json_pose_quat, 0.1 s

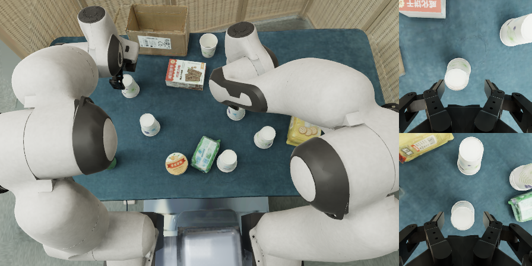R 447 -136 135, -14 -15 -98, -75 66 1, 67. L 534 292 135, 0 0 -100, -99 10 0, 67. Camera 17 15 1063, 31 0 -95, 0 -100 0
{"right": {"position": [0.447, -0.136, 0.135], "rotation": [0.097, 0.411, -0.906, 0.038], "gripper": 0.067}, "left": {"position": [0.534, 0.292, 0.135], "rotation": [0.000, -0.669, 0.743, 0.002], "gripper": 0.067}}

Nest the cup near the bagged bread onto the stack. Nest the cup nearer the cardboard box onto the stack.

{"right": {"position": [0.453, -0.135, 0.127], "rotation": [0.096, 0.411, -0.906, 0.040]}, "left": {"position": [0.540, 0.293, 0.128], "rotation": [0.000, -0.669, 0.743, 0.000]}}
